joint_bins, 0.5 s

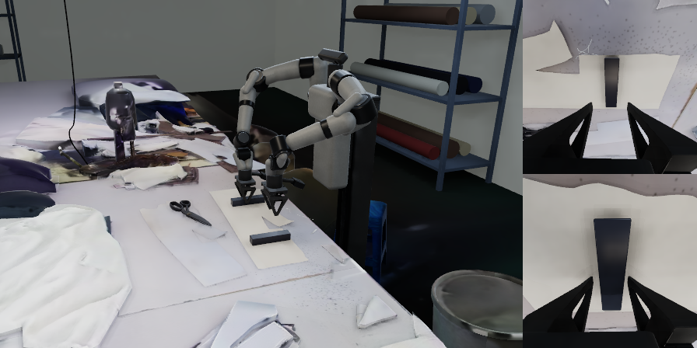R joints -79 24 -113 -87 -32 -17 -36, 338 -87 27, 1 0 -100, 3 100 0, 55. L joints -58 70 -68 -106 -57 -55 -43, 346 262 125, 1 -1 -100, 2 100 -1, 55. Camera 917 1699 822, -32 -88 -34, -94 34 0

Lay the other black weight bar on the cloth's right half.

109 136 128 113 138 122 124 158 128 128 128 128 128 128 128 158
